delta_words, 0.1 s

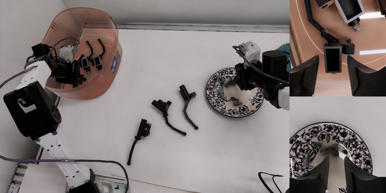R 226 799 423, -36 62 70, 89 1 45, 25. L -458 839 493, 13 89 44, 97 -2 -23, 51. Camera 876, -15 90 42, 99 16 0

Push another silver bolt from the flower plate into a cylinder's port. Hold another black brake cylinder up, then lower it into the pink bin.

R close 1 L left 1 up 13 near 3 tipaway 0 open 1
